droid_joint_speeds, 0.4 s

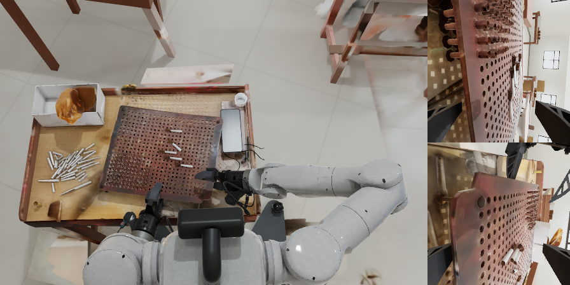R joints -14 -36 -37 -115 -37 -4 -10, 293 23 84, 15 87 -46, 8 46 89, 89. L joints 153 -100 -100 -128 -81 27 -10, 253 174 78, 91 -23 -34, 33 -9 94, 90. Camera -49 -5 1299, 36 0 -93, -2 -100 0

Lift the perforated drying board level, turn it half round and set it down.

[-0.06, -0.01, 0.00, 0.07, -0.05, 0.00, -0.16, 0.01, -0.08, 0.08, 0.05, 0.04, -0.05, -0.09, 0.08, 0.00]
